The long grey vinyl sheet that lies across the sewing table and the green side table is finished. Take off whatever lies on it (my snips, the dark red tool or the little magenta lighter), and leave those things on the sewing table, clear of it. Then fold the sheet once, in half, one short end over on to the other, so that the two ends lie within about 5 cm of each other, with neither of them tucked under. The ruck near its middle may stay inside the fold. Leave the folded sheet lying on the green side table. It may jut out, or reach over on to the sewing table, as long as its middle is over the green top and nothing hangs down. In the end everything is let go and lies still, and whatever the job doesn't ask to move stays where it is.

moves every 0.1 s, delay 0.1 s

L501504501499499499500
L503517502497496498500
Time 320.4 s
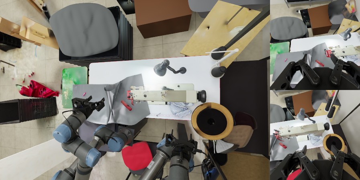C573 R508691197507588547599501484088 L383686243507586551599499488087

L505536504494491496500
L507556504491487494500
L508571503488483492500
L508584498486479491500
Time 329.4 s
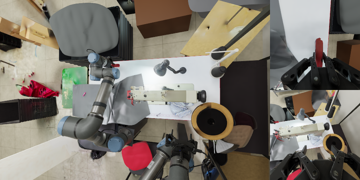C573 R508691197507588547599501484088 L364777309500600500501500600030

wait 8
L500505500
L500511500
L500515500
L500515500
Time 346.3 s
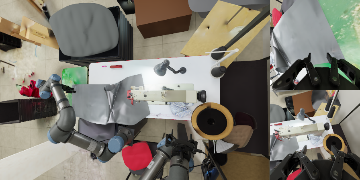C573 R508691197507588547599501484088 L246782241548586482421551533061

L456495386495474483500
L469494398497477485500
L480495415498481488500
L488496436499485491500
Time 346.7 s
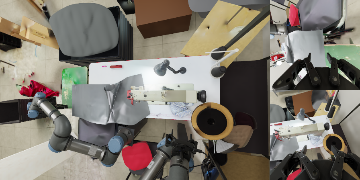C573 R508691197507588547599501484088 L231779203567574495426567507061

L493498461499491494500
L498500483500496497500
L499502496
L500502500
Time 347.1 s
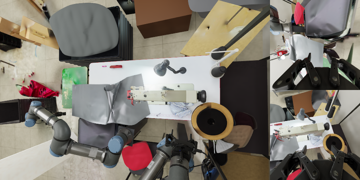C573 R508691197507588547599501484088 L229778193571571500429571501061

hold
L501502501
L501502501
hold
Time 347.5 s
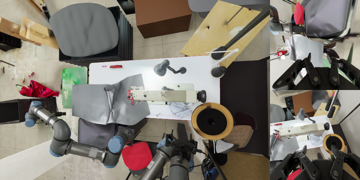C573 R508691197507588547599501484088 L229778193571570500430571501061

hold
hold
L502506500
L505511500
L505511500
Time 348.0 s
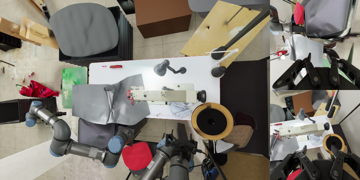C573 R508691197507588547599501484088 L229780193571570500430571501061

L505508501
L504509501
L504508501
L504508501
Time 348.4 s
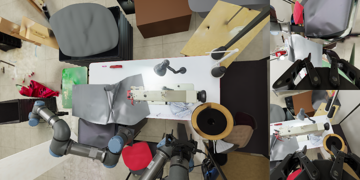C573 R508691197507588547599501484088 L231785193571570500430571501061

L505509501
L505508501
L506507500
L509507500
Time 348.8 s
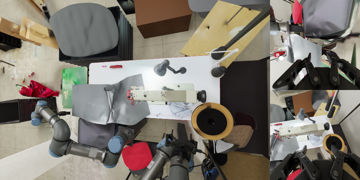C573 R508691197507588547599501484088 L233788193571570500430571501061

L507505500
L507504501
L508505501
L508505501
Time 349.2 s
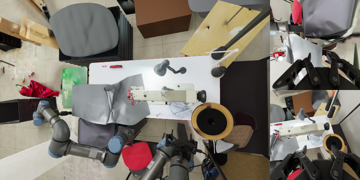C573 R508691197507588547599501484088 L237791193571570500430571501061

L508504500
L509505500
L508504500
L508503501
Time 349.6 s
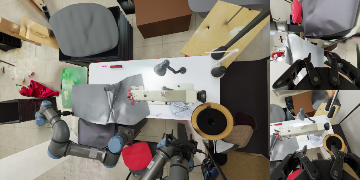C573 R508691197507588547599501484088 L239794193571570500430571501061

L510502501
L514503501
L514501501
L509495501
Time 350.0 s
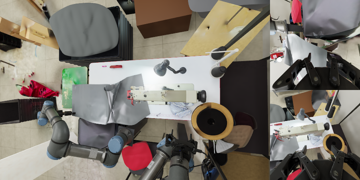C573 R508691197507588547599501484088 L244795193571570500430571501061

L504489500
L500485500500500501492
L499485500500500501492
L500484501500500501488
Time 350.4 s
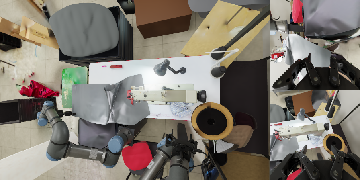C573 R508691197507588547599501484088 L245792193571570500430571501057

L500485502
L500485505500500501492
L501487507500500502500
L502488510500500504492
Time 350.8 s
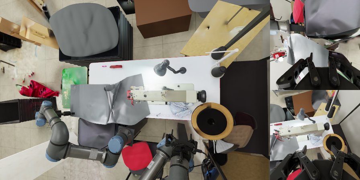C573 R508691197507588547599501484088 L246788194571571499429571500047

L503490511500500506495
L503491513500500506492
L503491514500500506500
L503492515500500506493
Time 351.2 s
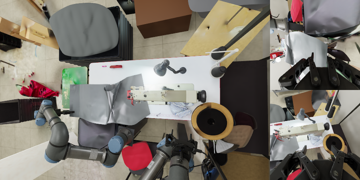C573 R508691197507588547599501484088 L247785199566575500425566501037

L503493515500500506500
L502495510500500504500
L502495510500500503500
L503495511500500504500
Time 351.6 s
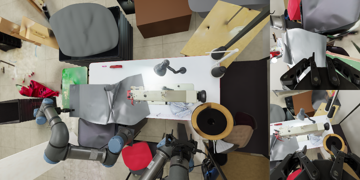C573 R508691197507588547599501484088 L248783203562579500421562501033

L503495510500500504500
L502496509500500504491
L501496509500500505491
L502497510500500505485
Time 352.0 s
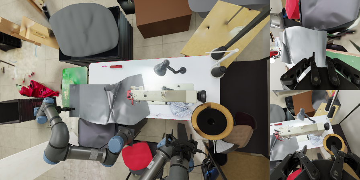C573 R508691197507588547599501484088 L249782207558582500418558501024

L501497507500500504493
L500500503500500502494
L499501501
L499501500500500500483
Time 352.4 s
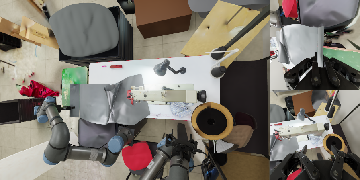C573 R508691197507588547599501484088 L250782209555584500416555501018

L499499500500500500482
L500499500500500500483
hold
hold
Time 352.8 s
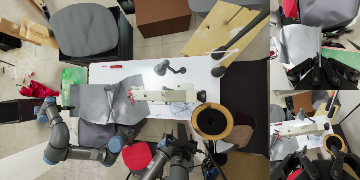C573 R508691197507588547599501484088 L250782209555584500416555501005

hold
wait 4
L498494500500500502496
L496489500499500504496
L497490500499500504496
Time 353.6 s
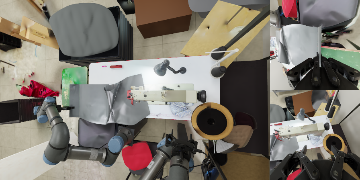C573 R508691197507588547599501484088 L249781209553585500415553500005

L497490500500500504496
L496488500500500504496
L495484500500500505496
L495484500500500505496
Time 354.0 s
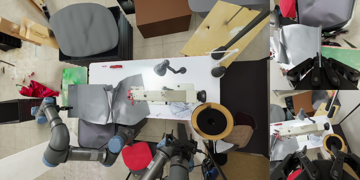C573 R508691197507588547599501484088 L248777209549587500413549500005

L496489500500500504496
L498495500
hold
hold
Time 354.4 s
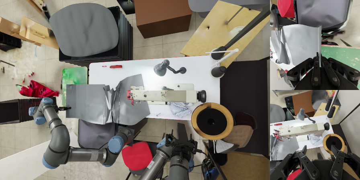C573 R508691197507588547599501484088 L247774209545589500411545500005

hold
L499494500
L497489500500500502496
L497490500
L496489500500500503496
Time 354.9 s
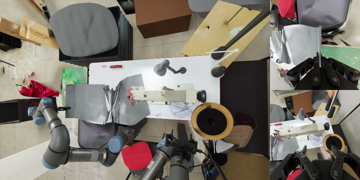C573 R508691197507588547599501484088 L246771209544590500410544500005

L496488500500500503496
L495485500500500504496
L495484501500500504496
L495484501500500504496
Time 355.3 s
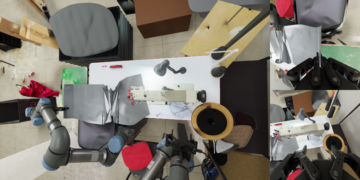C573 R508691197507588547599501484088 L245767209540592500408540500005

L495483501500500504496
L495486500500500503496
L495486501500500503496
L495485500500500503496
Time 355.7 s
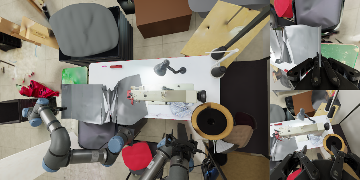C573 R508691197507588547599501484088 L243761209537593500407537501005

L495483500500500504496
L495485500500500503496
L495486501500500503496
L495485501500500503496
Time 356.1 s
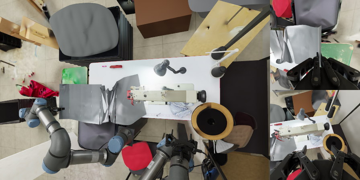C573 R508691197507588547599501484088 L242757209533594500406533501005

L495483501500500504496
L496485501500500504496
L496486501500500504496
L496485501500500504496
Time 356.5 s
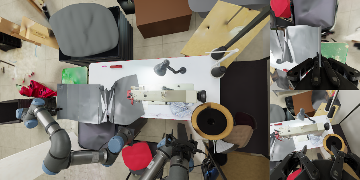C573 R508691197507588547599501484088 L240751210529596500404529501005

L495484500500500503496
L495485501500500503496
L495486501500500503496
L496485501499500504496
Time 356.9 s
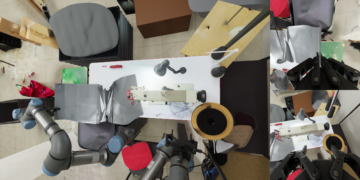C573 R508691197507588547599501484088 L239746210525597500403525501005

L495483501500500504496
L496485501500500503496
L496486500500500503496
L496485500500500503496
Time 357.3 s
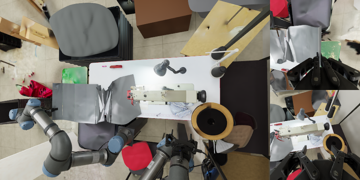C573 R508691197507588547599501484088 L237741210521598500402521501005

L496483501500500504496
L496485501500500503496
L496486501500500504496
L495485501500500504496
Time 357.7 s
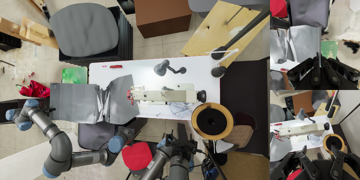C573 R508691197507588547599501484088 L236736210517598500402517501005

L495483502500500504496
L496486501
L497485501500500503496
L497485501500500504496
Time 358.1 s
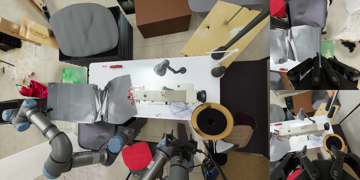C573 R508691197507588547599501484088 L235731211513599500401513501005

L496483501500500505496
L496487501500500503496
L496485501500500503496
L496485501500500503496
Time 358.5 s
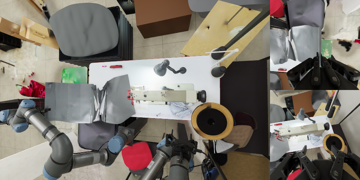C573 R508691197507588547599501484088 L234725211508600500400508501005

L496484501500500504496
L496485501500500503496
L497485502500500503496
L497484502500500503496
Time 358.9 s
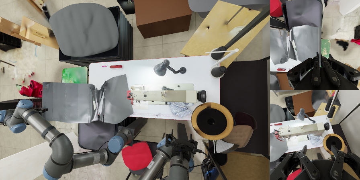C573 R508691197507588547599501484088 L233720212505600500400505501005

L496484502500500504496
L496485501500500504496
L496486501500500504496
L497485501500500503496
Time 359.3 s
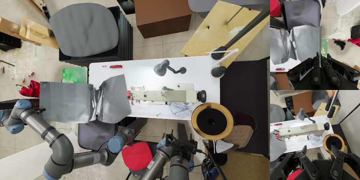C573 R508691197507588547599501484088 L231715212500600500400500501005

L496483502500500504496
L497485501499500503496
L497485501500500504496
L497484501500500503496
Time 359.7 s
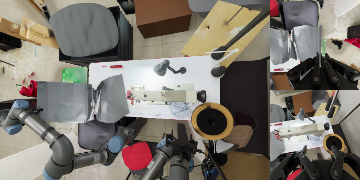C573 R508691197507588547599501484088 L230709213496600500400496501005

L496484502500500504496
L497486502500499503496
L497487502500499503496
L497484502500500503496
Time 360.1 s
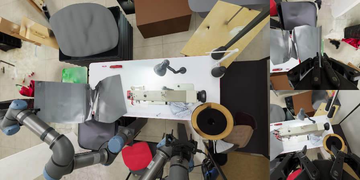C573 R508691197507588547599501484088 L229704213492600500400492500005

L496483502500500504496
L497486501500500503496
L497485501500500504496
L497484501500500504496
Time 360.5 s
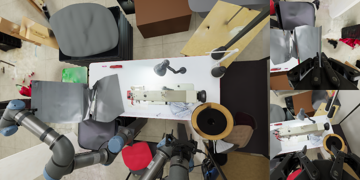C573 R508691197507588547599501484088 L228699214488599500401488500004

L497483502500500504496
L497485502
L497486502500500503496
L497486502499500503496
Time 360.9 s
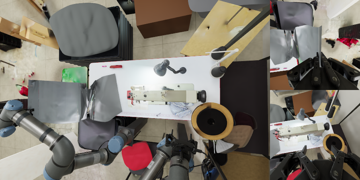C573 R508691197507588547599501484088 L227693214484599500401484500004

L496485502499500504496
L497485502500500503496
L497488502500500503496
L497485502500500504496
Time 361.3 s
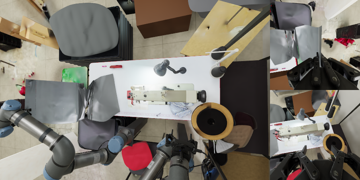C573 R508691197507588547599501484088 L226689215480598500402480501004

L497483502500500504496
L498485501500500503496
L498485502500500503496
L497486502500500503496
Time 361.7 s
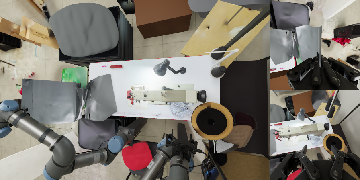C573 R508691197507588547599501484088 L226683216476597500403476501004

L497484503500500504496
L497486502500500503496
L498488502499500503496
L497485501500500503496
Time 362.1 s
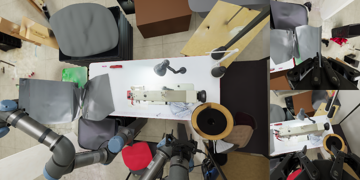C573 R508691197507588547599501484088 L225678216472596500404472501004

L497485502500500504496
L497486502500500503496
L497487503500500503496
L498485502500500503496
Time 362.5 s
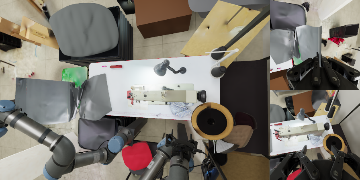C573 R508691197507588547599501484088 L224672217467595500405467501004

L497486503500500504496
L497488502499500503496
L497486502500500503496
L498485502500500503496
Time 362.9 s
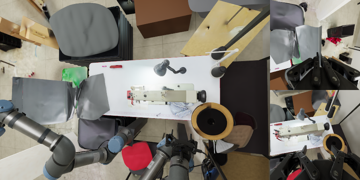C573 R508691197507588547599501484088 L223667218464593500407464501004

L498487503500500503496
L497488503500500503496
L497487503500500503496
L497489502500500503496
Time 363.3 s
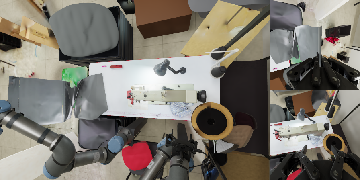C573 R508691197507588547599501484088 L223662219460592501408460501004

L498491502
L499497501
L499498501
hold
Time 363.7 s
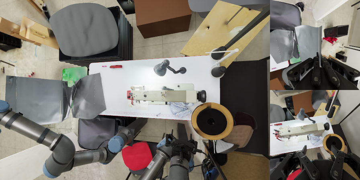C573 R508691197507588547599501484088 L223659219458591501409458501004

hold
hold
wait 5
L495500501499500502496
L489500502499500503496
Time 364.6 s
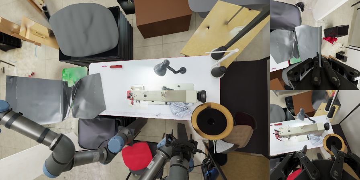C573 R508691197507588547599501484088 L222659219458591500409458501004

L485501503500500505496
L485501503500500504496
L490501501500500503496
L491498501500500502496
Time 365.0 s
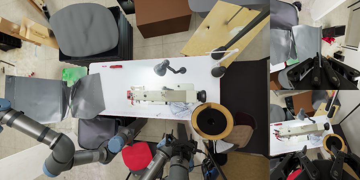C573 R508691197507588547599501484088 L217659220453588500412453501004

L490500502500500503496
L489500502500500503496
L493501501
L494501501500500501496
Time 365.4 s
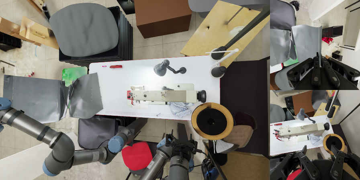C573 R508691197507588547599501484088 L214660221451587500413451501004

L493500501500500502496
L492499501
L493500501500500502496
L495500501
